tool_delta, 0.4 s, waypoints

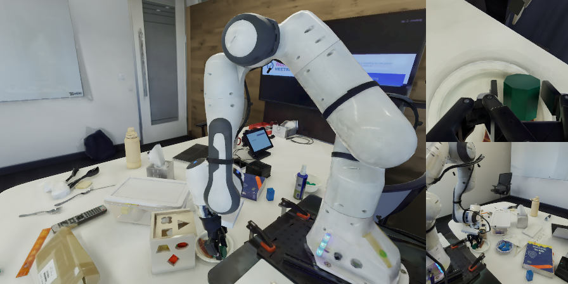R 52 626 583, 29 95 -9, -37 2 -93, 53. Camera 659, 1 34 94, 100 -3 0

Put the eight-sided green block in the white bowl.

R502500499500500500501
